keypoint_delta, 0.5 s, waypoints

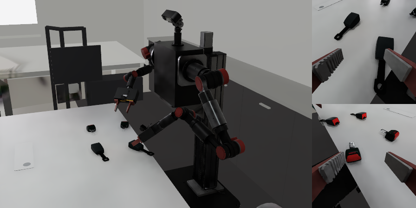R -216 770 1997, -24 58 -78, -96 0 29, 70. L -90 771 1566, -69 65 32, 46 5 89, 70. Base. Camera 855, 0 34 94, 100 0 0

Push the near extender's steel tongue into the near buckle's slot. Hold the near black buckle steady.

R505505479550499513543499470 L485497555552510521518518544 B500500500
